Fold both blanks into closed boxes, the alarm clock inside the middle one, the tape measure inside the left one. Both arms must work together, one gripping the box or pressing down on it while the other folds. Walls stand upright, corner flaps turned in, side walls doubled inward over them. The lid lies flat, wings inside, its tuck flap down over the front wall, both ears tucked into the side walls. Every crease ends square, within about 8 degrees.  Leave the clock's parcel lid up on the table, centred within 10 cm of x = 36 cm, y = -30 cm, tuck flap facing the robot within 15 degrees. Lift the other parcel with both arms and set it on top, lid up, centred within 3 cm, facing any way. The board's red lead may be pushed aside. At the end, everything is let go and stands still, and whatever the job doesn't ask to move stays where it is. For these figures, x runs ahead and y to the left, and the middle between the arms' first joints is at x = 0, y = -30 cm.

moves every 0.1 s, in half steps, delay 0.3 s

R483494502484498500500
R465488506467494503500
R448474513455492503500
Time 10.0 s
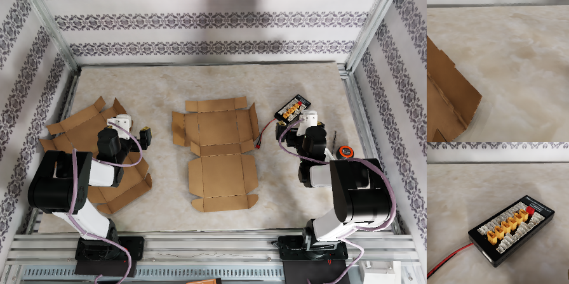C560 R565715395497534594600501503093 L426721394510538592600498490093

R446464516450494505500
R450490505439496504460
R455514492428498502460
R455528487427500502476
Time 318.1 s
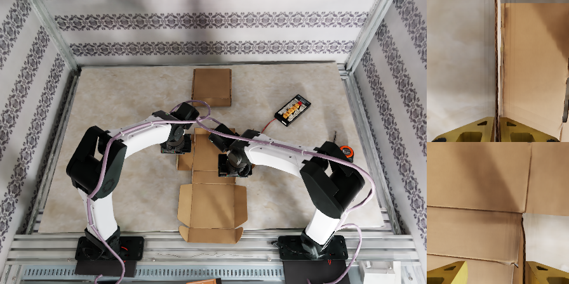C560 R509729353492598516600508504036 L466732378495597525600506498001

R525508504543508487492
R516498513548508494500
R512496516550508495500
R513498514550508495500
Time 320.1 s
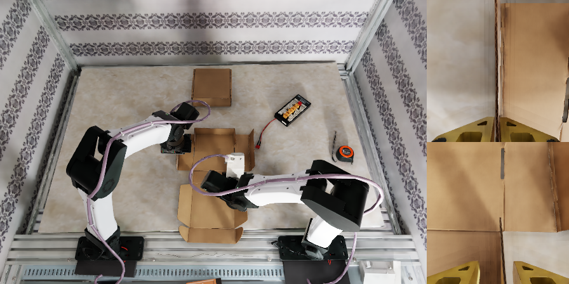C560 R513732353503573568600496500005 L466732378495597525600506498001

R503504499
R503502499
R504502502
R504502502
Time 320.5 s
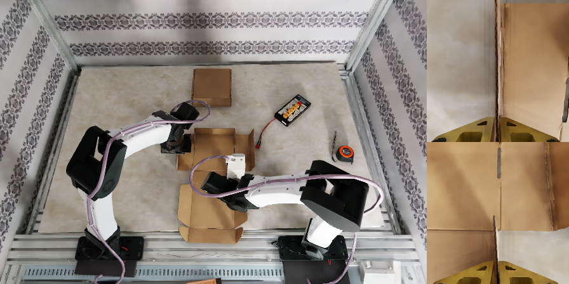C560 R513732353503573568600496500001 L466732378495597525600506498001

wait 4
R501500503482500500499
R499498506466502500499
R498496508456502501499
R499496506452502501499
R498500504452500501499
R499502502452500501499
R499504502452500501499
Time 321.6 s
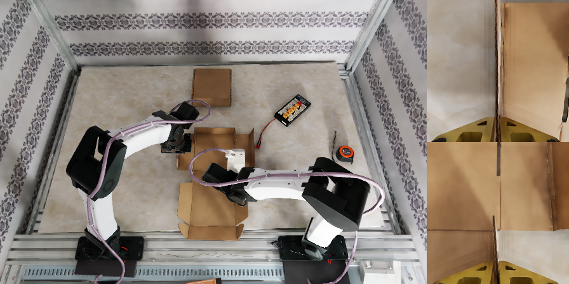C560 R513731354504580559600495500001 L466732379495596526600506498001

R499502502453500502499
R499504502452500501499
R499504502452500501499
R499504502452500501499
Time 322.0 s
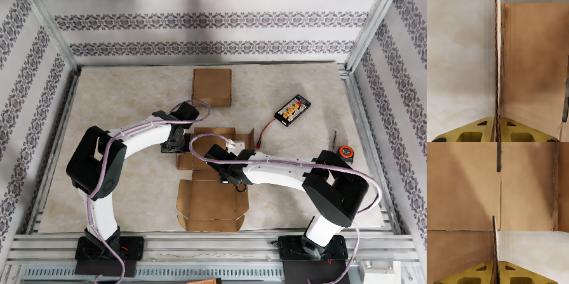C560 R513730356503592540600496501001 L466732379495596526600506498001

R500504500453500502499
R500506500453502502499
R500506500453502502499
R500506500451502503499
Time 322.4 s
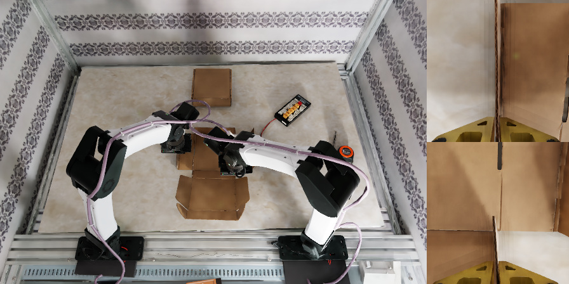C560 R513729358504597524600496502001 L466732379495596526600506498001

R500506500452502504499
R500508500452502504499
R500508500453502502499
R497508501470502502499
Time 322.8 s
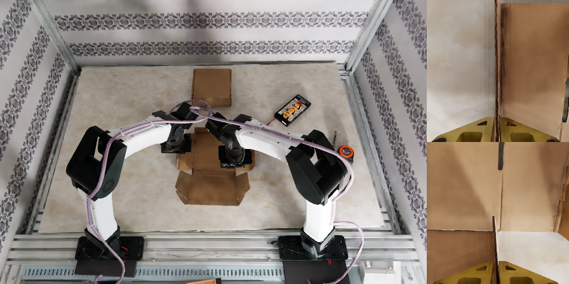C560 R513729360504600504600496503001 L466732379495596526600506498001

R497508501485502503499
R496508498494504503499
R497508496494504503499
R497508496494504503529
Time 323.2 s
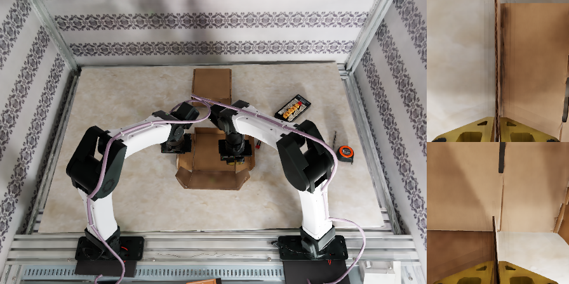C560 R513729362504599489600497504001 L466732379495596526600506498001

R497508496494504503529
R497508496494504503519
R499506493492502502500 L502498505
R498506490493502501500 L503498506
R498504490493502501500 L503498506
